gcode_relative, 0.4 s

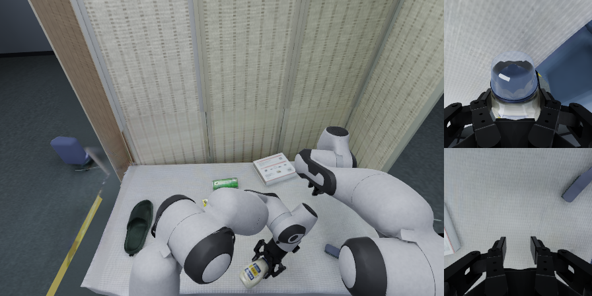R 509 -312 266, 0 0 -100, -99 -14 0, 34. L 245 -71 100, -33 50 -80, -84 -54 0, 59. Camera -69 48 1106, 70 3 -71, 1 -100 -3

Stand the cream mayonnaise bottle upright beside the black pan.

T2 G91 G1 X0.2 Y0.2 Z0.2 A0.0 B0.0 C0.0 S19.2
